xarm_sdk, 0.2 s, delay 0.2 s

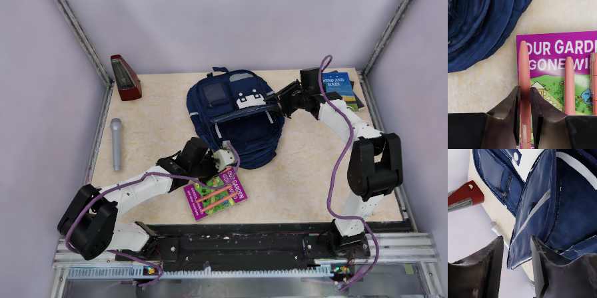R 460 -117 177, 59 47 -66, -52 -40 -75, 29. L 243 78 81, 35 -59 -72, -91 -38 -13, 11. Camera -156 22 978, 48 3 -88, -1 -100 -4
right.set_servo_cartesian([460.1, -117.4, 177.5, -131.0, 0.3, -51.9])
right.set_gripper_position(280)
left.set_servo_cartesian([242.7, 77.8, 80.7, -169.8, -42.7, -74.1])
left.set_gripper_position(104)

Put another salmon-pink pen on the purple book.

right.set_servo_cartesian([460.1, -117.4, 177.4, -130.9, 0.3, -51.9])
right.set_gripper_position(287)
left.set_servo_cartesian([227.4, 75.5, 71.1, -176.7, -48.1, -68.6])
left.set_gripper_position(0)
